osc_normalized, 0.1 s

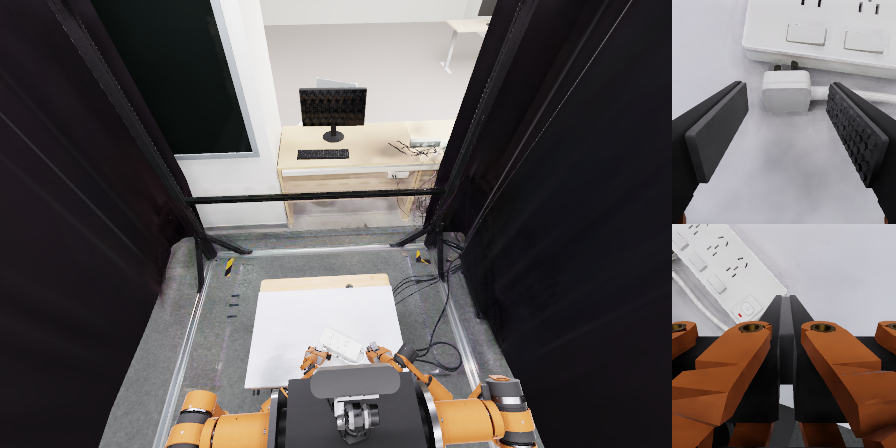R 330 -132 151, 45 16 -88, 32 -95 -1, 0. L 365 93 46, 40 -16 -90, -38 -93 0, 53. Camera -52 39 1511, 65 -3 -76, -5 -100 0

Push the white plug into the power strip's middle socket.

[0.000, 0.000, 0.000, 0.000, 0.000, 0.000, 1.00, 0.006, -0.002, -0.014, 0.000, 0.000, 0.000, -0.43]
